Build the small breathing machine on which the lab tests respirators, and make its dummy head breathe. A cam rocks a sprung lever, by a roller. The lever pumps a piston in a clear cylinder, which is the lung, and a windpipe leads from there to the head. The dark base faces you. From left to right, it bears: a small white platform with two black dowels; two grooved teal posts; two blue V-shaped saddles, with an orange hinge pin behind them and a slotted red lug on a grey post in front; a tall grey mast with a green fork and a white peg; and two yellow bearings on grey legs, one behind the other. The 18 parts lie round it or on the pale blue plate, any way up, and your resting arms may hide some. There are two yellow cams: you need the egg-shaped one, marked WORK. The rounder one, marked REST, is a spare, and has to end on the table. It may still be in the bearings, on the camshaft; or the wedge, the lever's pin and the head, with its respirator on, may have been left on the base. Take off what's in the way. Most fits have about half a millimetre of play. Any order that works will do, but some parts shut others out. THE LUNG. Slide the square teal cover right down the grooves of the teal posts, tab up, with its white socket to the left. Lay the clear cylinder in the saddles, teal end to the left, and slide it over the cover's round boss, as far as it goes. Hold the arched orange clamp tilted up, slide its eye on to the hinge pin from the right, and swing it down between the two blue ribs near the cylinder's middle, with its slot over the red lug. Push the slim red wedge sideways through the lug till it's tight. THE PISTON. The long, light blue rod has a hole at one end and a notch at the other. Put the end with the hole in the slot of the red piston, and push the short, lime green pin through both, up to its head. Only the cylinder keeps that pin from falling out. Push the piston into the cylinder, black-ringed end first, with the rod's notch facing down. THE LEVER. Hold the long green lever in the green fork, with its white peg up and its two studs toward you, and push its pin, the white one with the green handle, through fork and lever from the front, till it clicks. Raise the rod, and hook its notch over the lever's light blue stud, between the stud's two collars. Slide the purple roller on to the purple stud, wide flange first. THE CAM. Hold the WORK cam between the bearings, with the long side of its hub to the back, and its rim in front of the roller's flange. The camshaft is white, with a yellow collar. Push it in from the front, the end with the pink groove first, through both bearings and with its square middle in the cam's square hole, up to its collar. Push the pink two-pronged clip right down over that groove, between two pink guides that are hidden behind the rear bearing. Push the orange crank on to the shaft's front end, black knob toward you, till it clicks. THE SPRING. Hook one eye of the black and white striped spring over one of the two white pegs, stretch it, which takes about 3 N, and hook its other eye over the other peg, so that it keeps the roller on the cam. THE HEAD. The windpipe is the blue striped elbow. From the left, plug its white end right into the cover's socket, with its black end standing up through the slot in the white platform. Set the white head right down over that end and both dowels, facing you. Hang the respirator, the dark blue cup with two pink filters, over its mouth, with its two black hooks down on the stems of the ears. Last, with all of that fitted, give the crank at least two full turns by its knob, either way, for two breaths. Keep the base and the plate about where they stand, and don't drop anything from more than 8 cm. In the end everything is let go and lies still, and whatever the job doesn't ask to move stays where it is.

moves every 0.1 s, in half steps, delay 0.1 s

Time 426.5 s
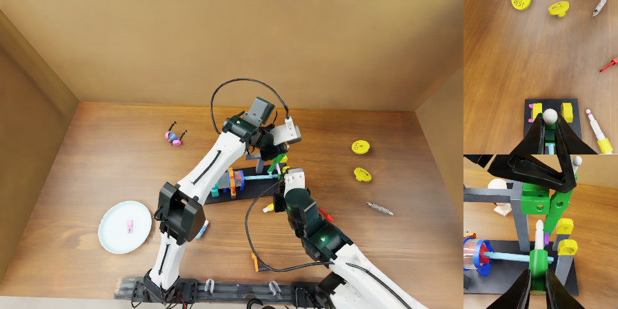C561 R539675325488549586599500514014 L544669350572569510512501401009

L494498505
L495500504
L495500504
L498498504
hold
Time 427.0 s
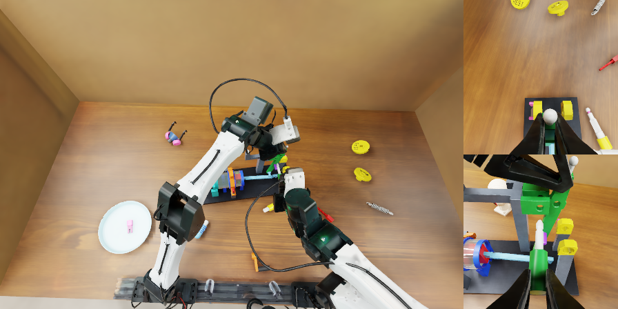C561 R539675325488549586599500514014 L544669350572569509512501401009

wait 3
L488484497503498498492
L477468493505498496492
L474470493505498496492
L482478494
L488496494
